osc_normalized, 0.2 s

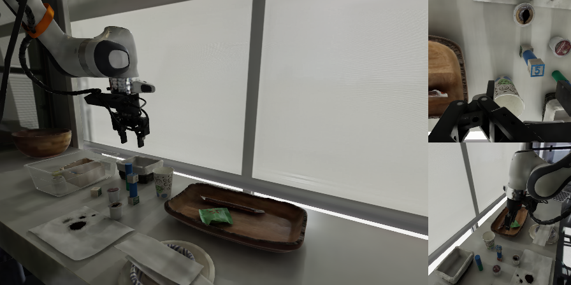R 492 142 261, 13 6 -99, -8 100 5, 72. Camera 0 -457 445, 84 48 -23, 50 -86 4

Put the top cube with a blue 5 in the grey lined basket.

[0.047, 0.086, -0.153, -0.017, 0.009, 0.030, -0.63]
